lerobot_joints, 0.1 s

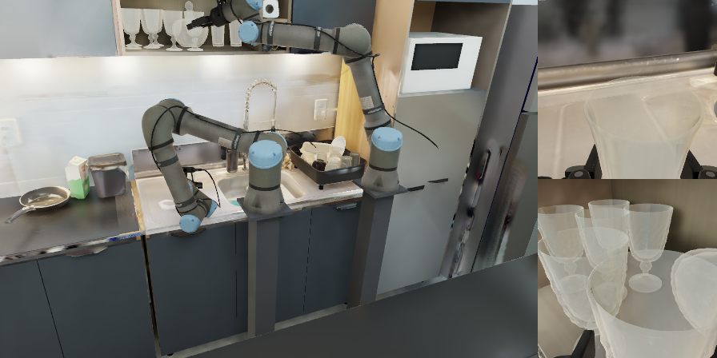R joints -30 -113 -64 -26 77 6, 589 363 771, 66 66 -35, 71 -71 -1, 88. L joints -31 -165 -123 55 27 51, 547 435 60, 90 -26 -34, -27 -96 0, 63. Camera -1167 737 888, 84 -35 -42, -38 -93 3
{"right_j1.pos": -30.4, "right_j2.pos": -112.6, "right_j3.pos": -63.5, "right_j4.pos": -25.9, "right_j5.pos": 77.4, "right_j6.pos": 5.7, "right_grip.pos": 100, "left_j1.pos": -31.4, "left_j2.pos": -165.2, "left_j3.pos": -123.5, "left_j4.pos": 55.3, "left_j5.pos": 27.0, "left_j6.pos": 50.5, "left_grip.pos": 72}

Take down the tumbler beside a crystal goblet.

{"right_j1.pos": -30.5, "right_j2.pos": -113.4, "right_j3.pos": -62.5, "right_j4.pos": -26.2, "right_j5.pos": 77.5, "right_j6.pos": 5.6, "right_grip.pos": 100, "left_j1.pos": -31.4, "left_j2.pos": -165.2, "left_j3.pos": -123.5, "left_j4.pos": 55.3, "left_j5.pos": 27.0, "left_j6.pos": 50.5, "left_grip.pos": 26}
